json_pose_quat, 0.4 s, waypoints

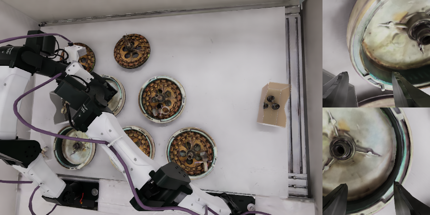R 401 133 109, 48 39 -79, 67 -74 3, 45. L 427 249 91, 1 -16 -99, -33 -93 15, 42. Camera 292 -197 698, 9 19 -98, 2 -98 -19
{"right": {"position": [0.401, 0.133, 0.109], "rotation": [0.103, -0.880, -0.344, -0.310], "gripper": 0.045}, "left": {"position": [0.427, 0.249, 0.091], "rotation": [0.079, 0.983, -0.167, 0.017], "gripper": 0.042}}

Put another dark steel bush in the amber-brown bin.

{"right": {"position": [0.390, 0.160, 0.099], "rotation": [0.133, -0.859, -0.393, -0.299], "gripper": 0.046}, "left": {"position": [0.429, 0.256, 0.100], "rotation": [0.092, 0.981, -0.171, 0.018]}}
